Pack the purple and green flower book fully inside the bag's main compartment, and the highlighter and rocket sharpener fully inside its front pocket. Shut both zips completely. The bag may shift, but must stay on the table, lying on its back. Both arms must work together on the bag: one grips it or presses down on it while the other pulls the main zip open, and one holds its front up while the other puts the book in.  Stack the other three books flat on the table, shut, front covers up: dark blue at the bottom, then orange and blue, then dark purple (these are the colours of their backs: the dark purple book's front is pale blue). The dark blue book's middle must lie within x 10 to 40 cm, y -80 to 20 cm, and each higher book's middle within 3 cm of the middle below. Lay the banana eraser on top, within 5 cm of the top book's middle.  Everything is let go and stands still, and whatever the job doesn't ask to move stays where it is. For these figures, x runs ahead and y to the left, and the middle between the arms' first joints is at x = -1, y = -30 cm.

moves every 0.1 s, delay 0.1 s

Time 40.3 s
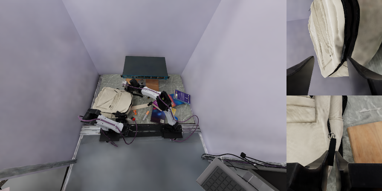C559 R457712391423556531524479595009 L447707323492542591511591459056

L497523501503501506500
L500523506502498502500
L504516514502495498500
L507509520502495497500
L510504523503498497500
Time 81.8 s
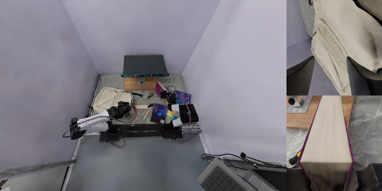C559 R556715392470521593594520526028 L451703346505565576502576435055

R501502497 L502494501
R502502499 L503494500
R502502499 L502494501
R502502499 L502494501
R503490497500502498490 L497494488505498499500
R503479494502503497490 L493494476510495499500
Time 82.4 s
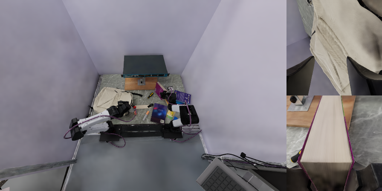C559 R556715391469522592594521527028 L451703347504565576503576435055

R505468493503504495490 L486495465514492499500
R508459496506506494490 L475500462515486501500
R511460504509509492490 L467509462515483503500
R514463510511511491490 L465512463516482504500
R517469514511512490490 L466512465517483504500
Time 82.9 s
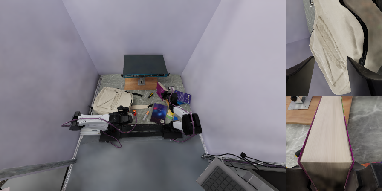C559 R558709386473526593596518523028 L453703332507557582506582443055

R523474517511515489490 L468504479516485501500
R526473520513517489490 L471496490514488499500
R527471527515518489490 L476490500511490498500
R526473533515518489490 L481487507509493499500
R521475539516514491490 L485488508507496502500
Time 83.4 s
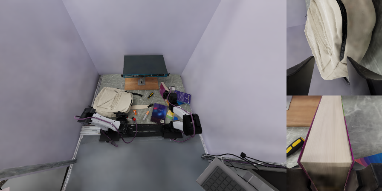C559 R565711388489529595599507509028 L449709323497550587512586451055

R515474543517511493490 L487489508507498504500
R509474544517507495490 L488489507507499505500
R507477543516506497490 L489490507506500506500
R507480542515505497490 L491492505504500506500
R507483541514504498490 L494495503502500505500
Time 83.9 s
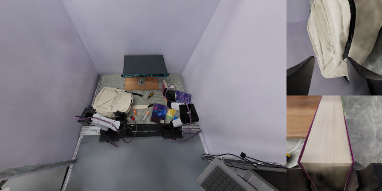C559 R567714399497526596600502503028 L447707325495546589514588455055

R506487539512504498490 L496497501501500503500
R507490538511504498490
R506495532510503498490
R506500527509503498490
R506504520507503497490 L501502499
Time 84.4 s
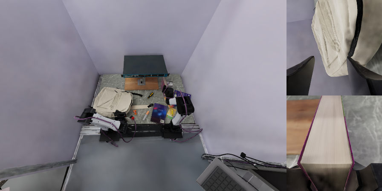C559 R567716411498520598600502501028 L445705325493544590511590457055

R505509516505503497490 L501502499
R505514512504502497490 L501502499
R505518509503502497490 L501501499
R506522504501503497490 L501501499
R505526500499503497490 L501501499
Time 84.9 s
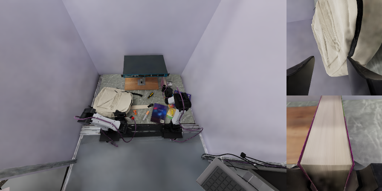C559 R567718416499513599600502501028 L445705325493544590511590457055

R506529496497503497490 L501501499
R506533493496502497490
R505536490495502497490
R506538488494502497490
R506539486492503497490
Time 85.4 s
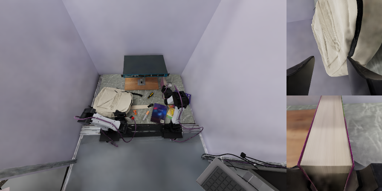C559 R567720417499507600600502501028 L445705325493544590511590457055

R506537487491503497490
R506539487490503497490
R506541486489502497490
R505543486489502497490
R505544485488502496490
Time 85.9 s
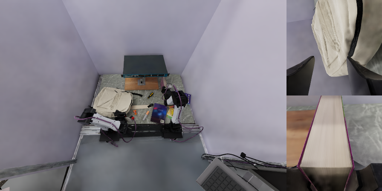C559 R567722416499504600600503501028 L445705325493544590511590457055

R505543485488503496490
R505542486487503496490
R506541486487503496490
R507540487486503496490
R507540487487503496490
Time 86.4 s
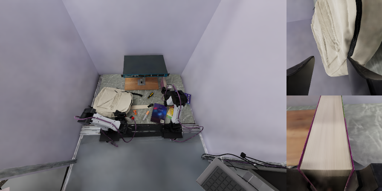C559 R567723416498502600600503501028 L445706325493544590511590457055

R506540487487503496490
R506537488487503496514
R506530491489503497506
R506529491489503497505
R504511497496502498500
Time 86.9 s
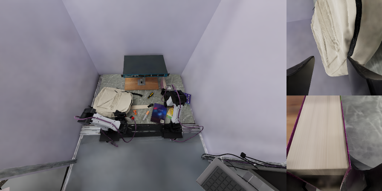C559 R568732412500514599600500500036 L445706325493544590511590457055

R502491503503501500500
R502491503
R502491503
R501491503
R500491503
R500491503
R501491503
R501491503
R501491503
R500491503
R500491503
R500491503
R500491503
R501491503
R501491503
R501484501503501501532
R500476500503501501532
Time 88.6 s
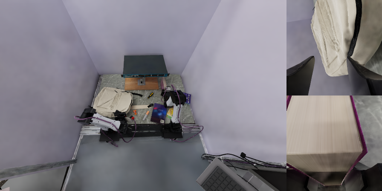C559 R569735412500516599600499500038 L445706325493544590511590457055

R501466491500500501524
R501451485501500501500
R500439479502499502500
R498435477502499502500
R498437471497498502500
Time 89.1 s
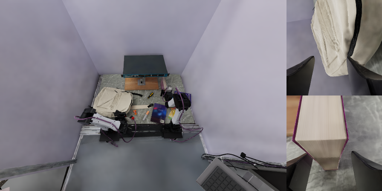C559 R570728404501525597600498500065 L445706325493544590511590457055

R498440464492497502500
R492441458488494502475
R486444454485492501475
R471460466488487500481
R456476475491483499500
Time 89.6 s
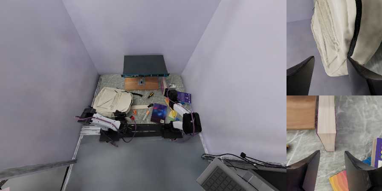C559 R570706390499535594600497502041 L445705325493544589511589457055

R447491482494480498500
R460491491498485499500
R461478499505486500500
R458470504509485501500
R448466505511483502500
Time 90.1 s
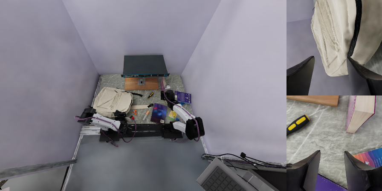C559 R556711380485551585597494521041 L445705325493544589511589457055

R459464508512487503500
R459463508512487503500
R456463508512486503500
R446463506512483503500
R457464508512487504500
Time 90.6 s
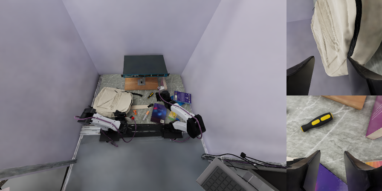C559 R542711377471553580591490539041 L445705325493544589511589457055

R457464507512487505500
R454462507512486505500
R443461506512483505500
R453461508512487506500
R453462506511486507500
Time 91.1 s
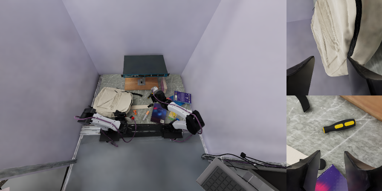C559 R529712374461555574583486555041 L445705325493544589511589457055

R450462505511485507500
R440460503511482507500
R449461504510485508500
R450463504510485508500
R448463505509484508500
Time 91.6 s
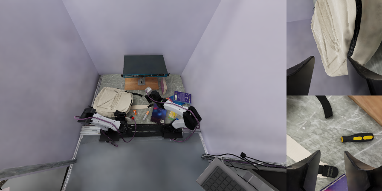C559 R516712372451556567572483567041 L445705325493544589511589457055

R439464504509482508500
R434466508508479507500
R435468512508479507500
R436468516507479507500
R439470522507479507500
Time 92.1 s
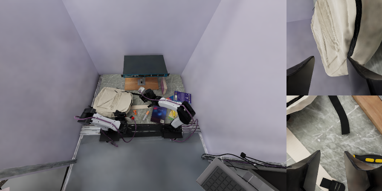C559 R500712373442558557558481579041 L445705325493544589511589457055

R441471525507479508500
R443472529507480508500
R456472523507484508500
R458472524506485508500
R461471525506485508500
